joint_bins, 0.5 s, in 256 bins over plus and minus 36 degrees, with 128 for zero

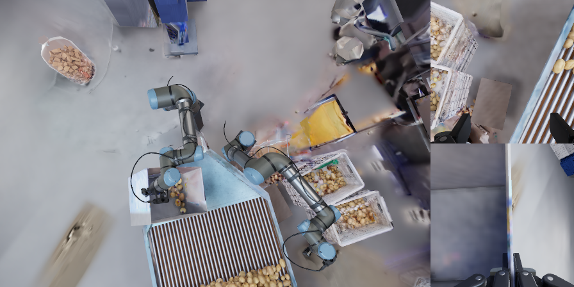R joints -43 -107 -56 -92 49 -3, 666 -2 531, 64 -28 -72, 46 -61 65, 7. L joints -17 -119 -51 -86 92 -6, 346 958 383, 7 27 -96, 98 -20 1, 88. Camera 363 248 1761, -13 -9 -99, -59 81 0

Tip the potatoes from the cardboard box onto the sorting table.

154 95 174 100 139 144 0 128 128 128 128 128 128 255
